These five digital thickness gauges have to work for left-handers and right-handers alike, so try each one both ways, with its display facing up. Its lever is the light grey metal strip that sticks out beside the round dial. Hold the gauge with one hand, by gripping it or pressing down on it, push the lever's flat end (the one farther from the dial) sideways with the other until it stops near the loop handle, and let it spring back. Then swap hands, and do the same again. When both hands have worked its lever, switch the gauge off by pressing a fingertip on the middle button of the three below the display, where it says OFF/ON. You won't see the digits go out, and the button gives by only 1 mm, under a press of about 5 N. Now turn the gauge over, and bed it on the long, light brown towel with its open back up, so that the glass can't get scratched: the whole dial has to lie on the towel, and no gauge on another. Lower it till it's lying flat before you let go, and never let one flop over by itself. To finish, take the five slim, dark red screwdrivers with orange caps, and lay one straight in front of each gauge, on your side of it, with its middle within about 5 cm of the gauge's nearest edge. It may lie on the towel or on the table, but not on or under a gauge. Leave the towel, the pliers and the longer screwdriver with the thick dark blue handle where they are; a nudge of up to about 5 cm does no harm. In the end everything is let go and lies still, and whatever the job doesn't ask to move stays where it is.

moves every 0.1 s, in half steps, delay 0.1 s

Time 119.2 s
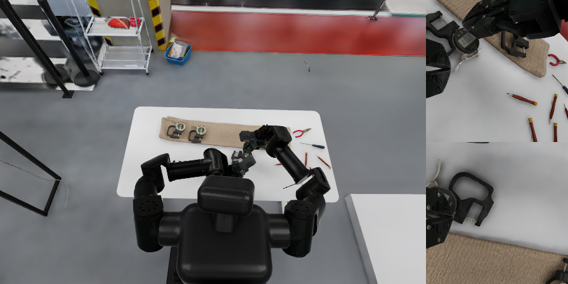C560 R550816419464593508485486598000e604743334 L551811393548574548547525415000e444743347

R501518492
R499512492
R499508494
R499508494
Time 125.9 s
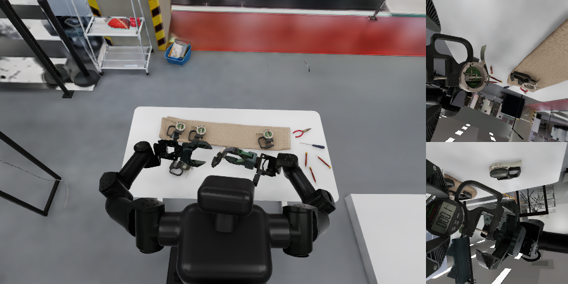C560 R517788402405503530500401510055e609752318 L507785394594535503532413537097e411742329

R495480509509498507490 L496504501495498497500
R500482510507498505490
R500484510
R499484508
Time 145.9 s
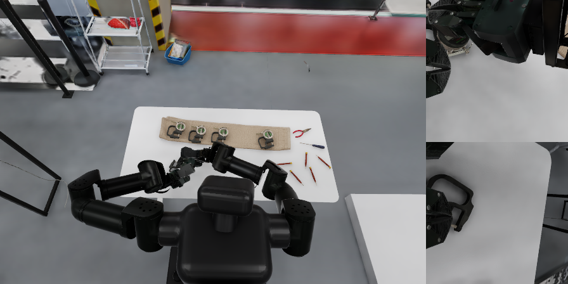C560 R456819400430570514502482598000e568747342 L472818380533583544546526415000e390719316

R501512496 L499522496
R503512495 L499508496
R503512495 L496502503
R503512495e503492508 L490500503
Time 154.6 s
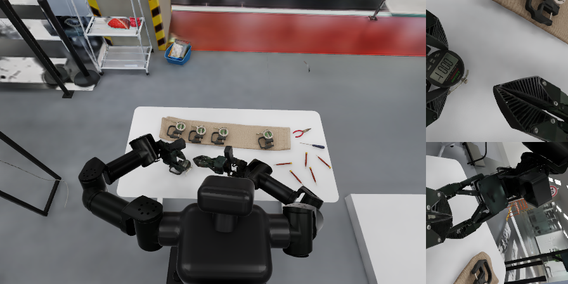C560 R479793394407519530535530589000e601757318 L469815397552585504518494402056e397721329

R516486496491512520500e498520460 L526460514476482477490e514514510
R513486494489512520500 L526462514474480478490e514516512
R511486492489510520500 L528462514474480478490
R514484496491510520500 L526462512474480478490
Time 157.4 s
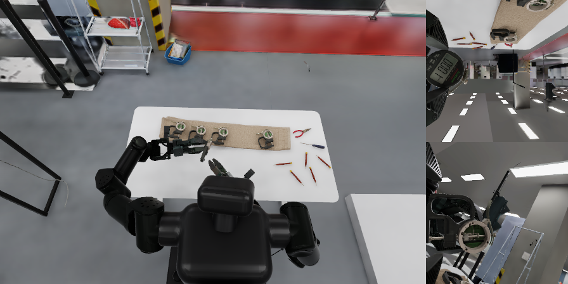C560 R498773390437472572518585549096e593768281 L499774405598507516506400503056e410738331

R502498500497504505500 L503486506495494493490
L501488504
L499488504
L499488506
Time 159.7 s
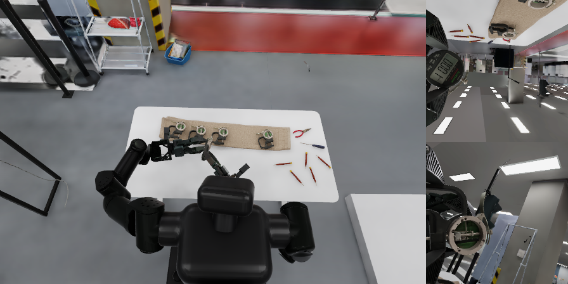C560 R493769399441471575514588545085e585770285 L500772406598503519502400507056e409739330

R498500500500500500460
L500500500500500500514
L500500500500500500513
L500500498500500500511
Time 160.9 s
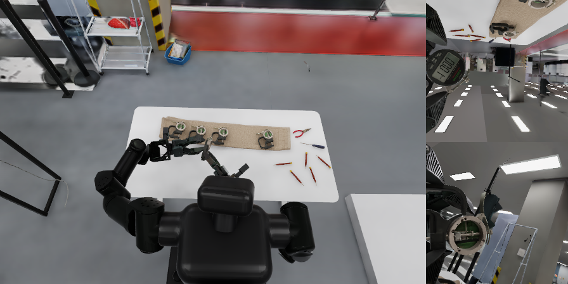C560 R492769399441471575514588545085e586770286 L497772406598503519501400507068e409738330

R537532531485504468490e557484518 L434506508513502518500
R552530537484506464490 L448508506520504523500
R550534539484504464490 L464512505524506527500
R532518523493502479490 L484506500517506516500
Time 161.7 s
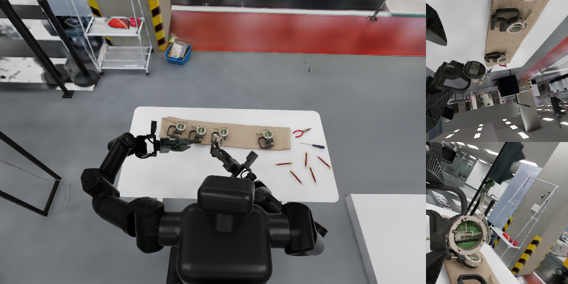C560 R506782410441511580550583526085e601764293 L481778407595526517529406483068e401730328

R543534532485504470490 L478518499522506525500
R537516529493502479490 L482510501515504518500
R537514531493502479490 L484508500515504516460
R544536534483504470490 L478516501522506523460
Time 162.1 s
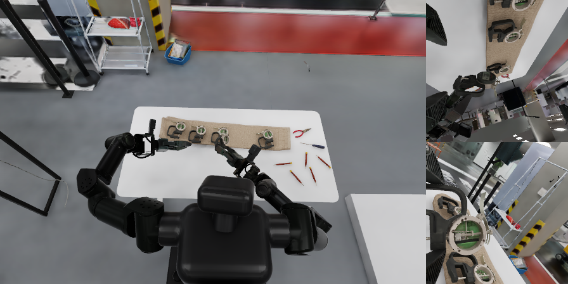C560 R513787415446526580563575518085e605761299 L477781407591537518540413472065e398727326

R537518531491504479490e506492523 L484510500515504518460
R537514533493504479490e500492526 L484510498515504518460
R546536534485506470490 L476516500522506523470
R537518531491504479490 L482510499515504516484
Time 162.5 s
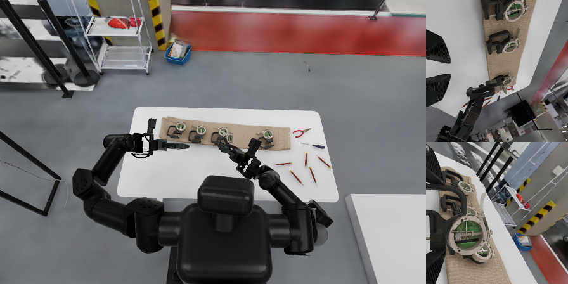C560 R520793421454544577577563510085e606759305 L473784407585548521552425459009e395725323

R535514531491504479490 L486512498515504516500
R548536535485506470490 L478518501522506525500e489496479
R535520531491504479490 L484512498515504518500
R531516530491504479490 L486508498515504516500
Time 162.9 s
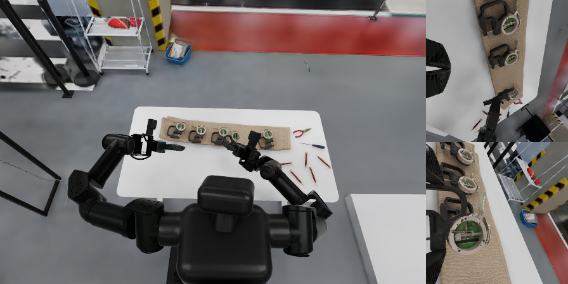C560 R528799427465557574587550503085e606756313 L469787407579557524560439449000e393723319

R543534532485504470490 L474516502522506523500
R531520528491504481490 L484510498515504516500
R531516532491504481490 L485514494513504518500
R543534532483504470490 L477518497520506525500
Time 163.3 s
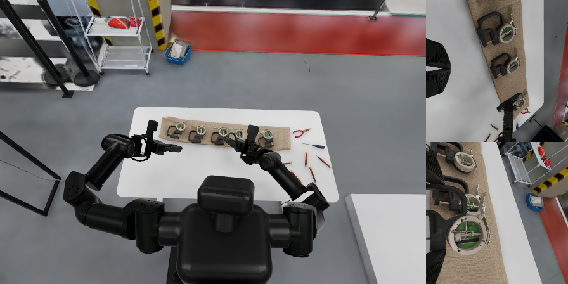C560 R534804432477567570594535498085e603754321 L464789407571564529566454441000e390721316

R535518529491504479490 L486512498515504516500
R531516532491504479490 L485514496515504516500
R541536530486504472490 L478518499520506523500
R532520527491504479490 L485514494513506516500
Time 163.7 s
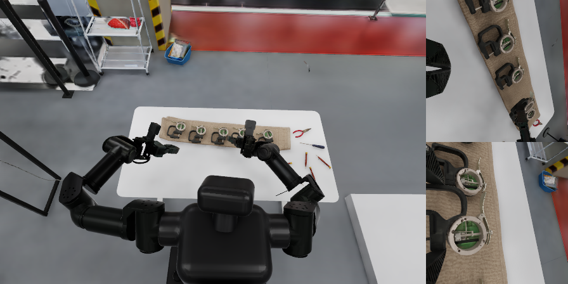C560 R542810437491577564598517493085e598750330 L460792408562570536570472434000e388719313

R521520521491504483490 L489512496512504514500
R520532513489504481490 L484514498515504518500
R518532511491502483490 L487514496513504516500
R512520510496502488490 L491510497510502511500
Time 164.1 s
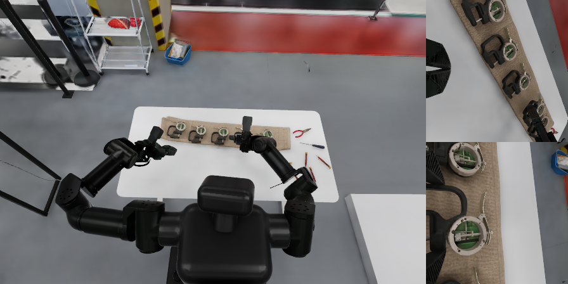C560 R546815441503581558599504490085e592747337 L456795408554573542570488430000e387717310

R509518505 L495506497507502507500
R504518501 L495504497505502505500
R506520499 L498502498505502505500
R506520497 L498504498505502505500
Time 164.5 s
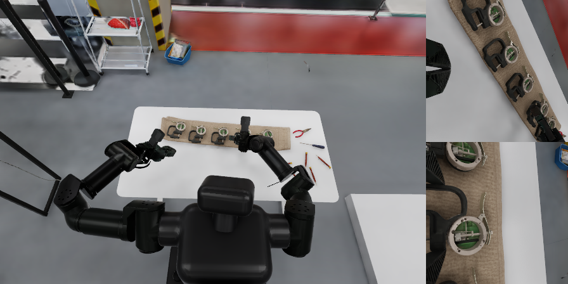C560 R547818442506581558599501490085e590747339 L455796408551573545570496429000e386716309

R505520495 L500504498505502505500
R505516495
R506514497
R506514499
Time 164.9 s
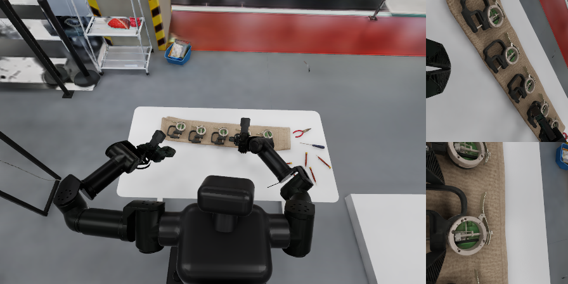C560 R547821442506581558599501490085e589747338 L455796408549574547569499428000e386715309

R506512497
R506506497
R504504497
R504504497
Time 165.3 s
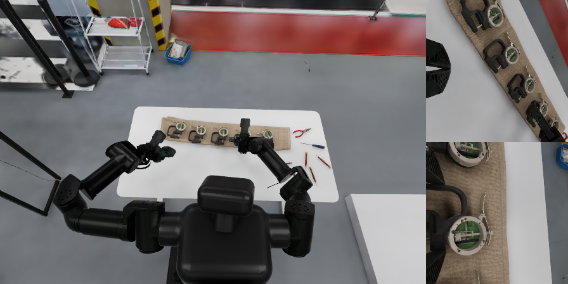C560 R547822442506581558599500490085e589748338 L455796408549574547569499428000e386715308

R504504497
R506504497
R506502499
R504502499
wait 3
R502500500500500500514
R502500500500500500509
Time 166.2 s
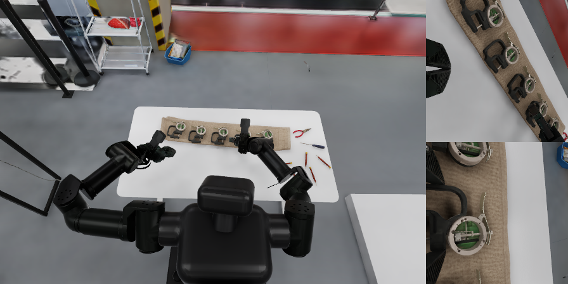C560 R548823442506582558599500489085e589748338 L455796408549574547569500428000e386715308

R500500500500500500508
hold
hold
hold
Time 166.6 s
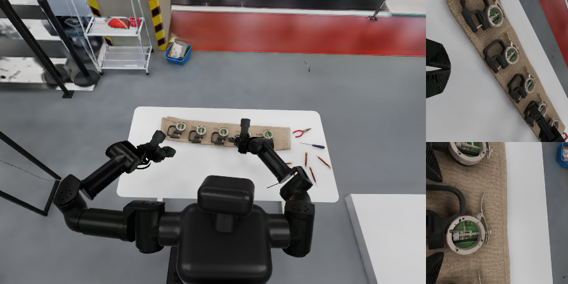C560 R548823442506581558599500489094e589748338 L455796408549574547569500428000e386715308

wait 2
R500476500
R500452500
R522436487498492500500
R544434469496484501500
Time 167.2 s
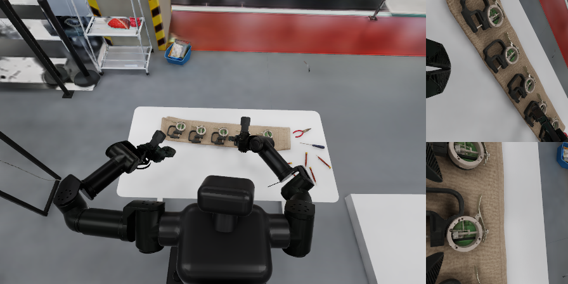C560 R548817441505582557600500491094e591747338 L455796408549574547569500428000e386715308

R565460462498486498500
R564488458498488498500
R561506448496486499500
R564502452498488498460
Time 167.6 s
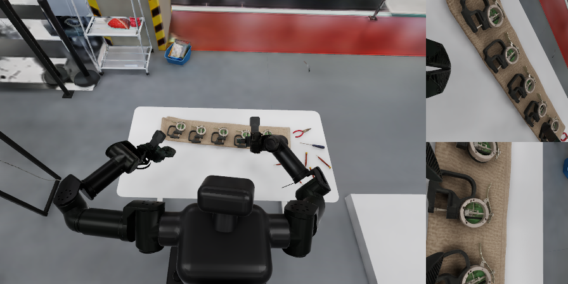C560 R558810433499583555600500502094e605743333 L455796408549574547569500428000e386715308

R564502452498488498460e556490455
R561504450496488499460
R562502452496488499460
R562500452495488497469
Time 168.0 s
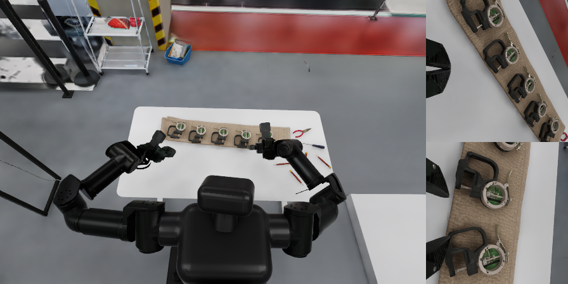C560 R569810423494585553599500511053e617740324 L455796408549574547569500428000e386715308

R564500452495488497480
R564502452498486498490
R565502452497488496500
R565502450495488497500
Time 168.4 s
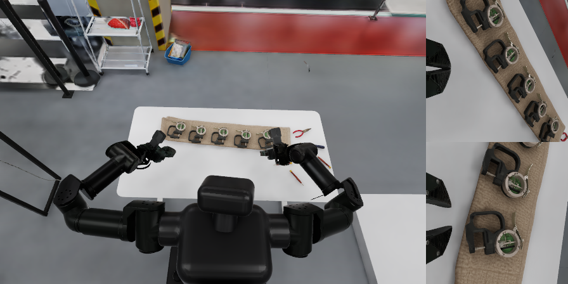C560 R581810414490586550598499521029e627734316 L455796408549574547569500428000e386715308

R538500470498492498500
R542500471497494496500
R544502459496488501500
R565502452497488496500
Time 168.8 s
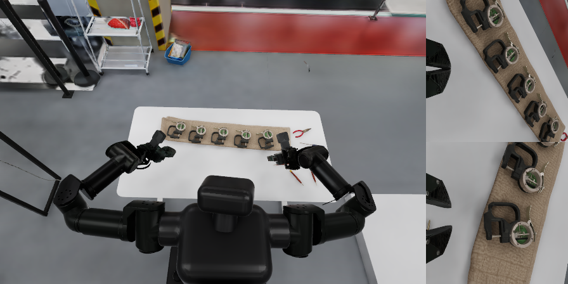C560 R589810406486587548596500529028e633727310 L455796408549574547569500428000e386715308

R544502469497494496500
R538504468496492499500
R544502459496488501500
R565502450495488497500
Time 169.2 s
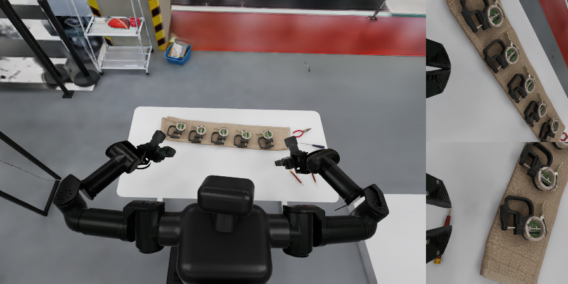C560 R598810400483587545593500535028e638719304 L455796408549574547569500428000e386715308

R541504465497494496500
R541506465497494496500
R544504455496488499500
R563504448495488497500
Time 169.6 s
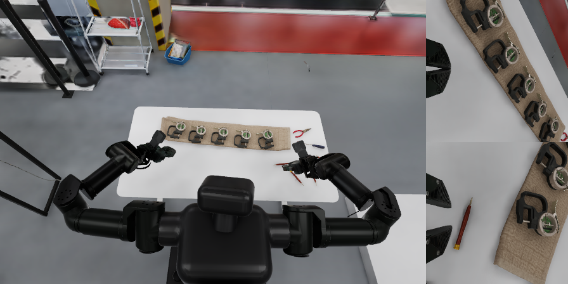C560 R607810393481588543591500542028e642710298 L455796408549574547569500428000e386715308

R539504466496492499500
R535506466495494497500
R534504471498492498500
R540504468496492499500
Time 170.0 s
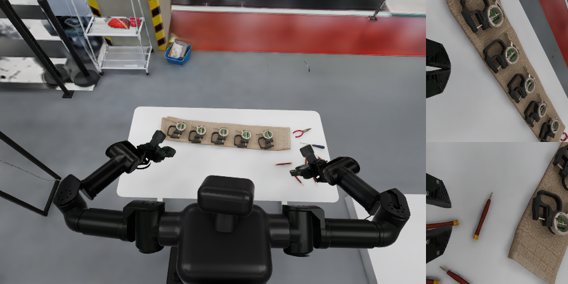C560 R615810386478589540588500548028e643702294 L455796408549574547569500428000e386715308

R534504473496496499500
R527504478498496498500
R521504481
R518504485
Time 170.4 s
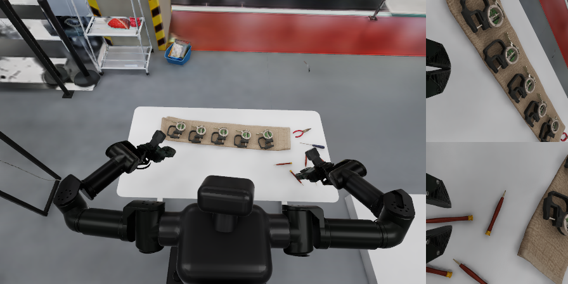C560 R620810382477590538586500552028e644698292 L455796408549574547569500428000e386715308

R514502488498498498500
R512502488498496498500
R514502488498496498500
R516502485498496498500
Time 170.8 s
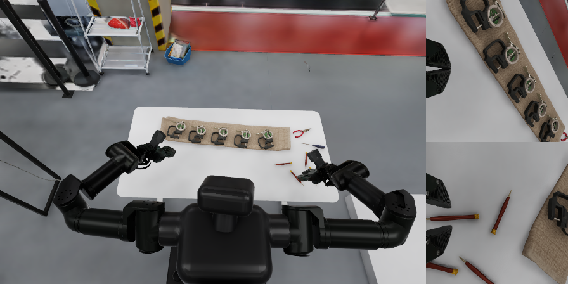C560 R622810380477590537584500554028e644696292 L455796408549574547569500428000e386715308

R513502490
R509504493
R503504495
R503502495
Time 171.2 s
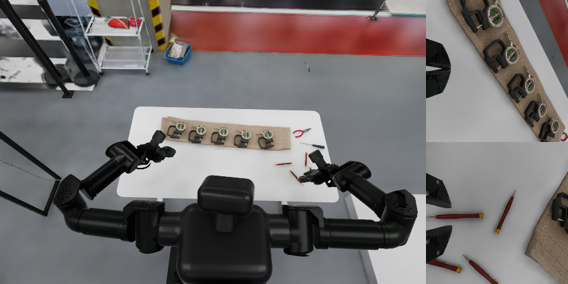C560 R624810378477590536584500555028e644695291 L455796408549574547569500428000e386715308

R504502497
R504502497
hold
hold
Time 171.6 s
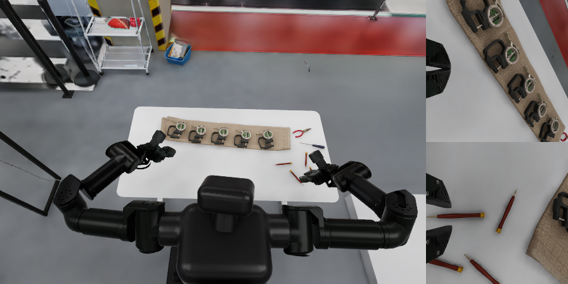C560 R624810378477590536584500555028e644695292 L455796408549574547569500428000e386715308

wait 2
R495514505
R492528511
R482548517
R481562521
R484554513
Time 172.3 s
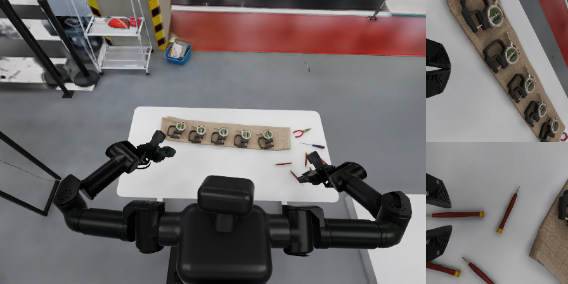C560 R623817380477591536583499555028e644701293 L455796408549574547569500428000e386715308

R489540506
R496520503500498502472
R494508501500498502472
R498502500500500500481
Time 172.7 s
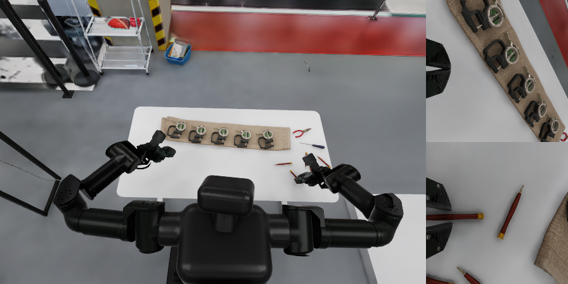C560 R622824381476590535583500556014e643709295 L455796408549574547569500428000e386715308

R498502500500500500491
R498502500500500500491
R498502500500500500491
R498478498
R496456499
R477448506
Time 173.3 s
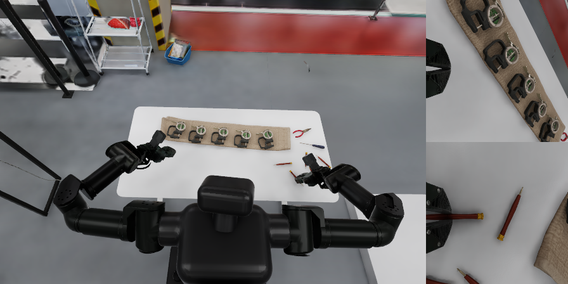C560 R621822380476591535583501556010e643707295 L455796408549574547569500428000e386715308

R453452513502502500491
R451466509
R449480512
R439492509502502500491
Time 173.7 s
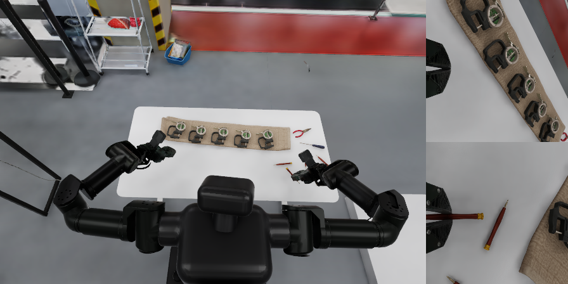C560 R613815381477591535584500554010e643704294 L455796408549574547569500428000e386715308

R419494510
R449494508
R451494511
R441496511500502500491
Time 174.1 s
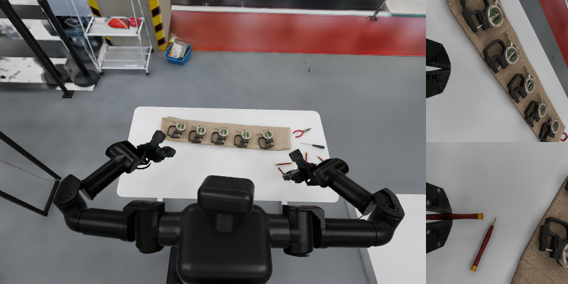C560 R602815382477591535584500554009e642709296 L455796408549574547569500428000e386715308

R415494511
R417492513
R419492512502500502491
R419494512e475560520
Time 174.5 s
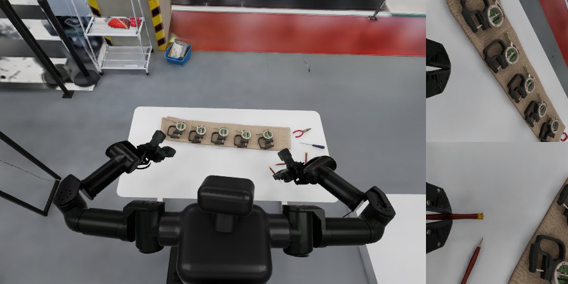C560 R589816383478591535585500553010e640717300 L455796408549574547569500428000e386715308

R417494513503502504491e471562521
R417496511
R420498506
R449494508
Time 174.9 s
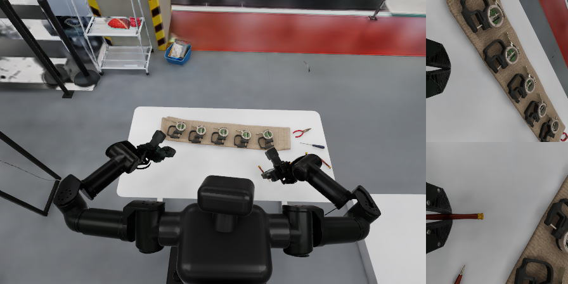C560 R574816384479591536586500551010e634728305 L455796408549574547569500428000e386715308

R449496508
R441496509502502500491
R418496506
R420498506500502502491
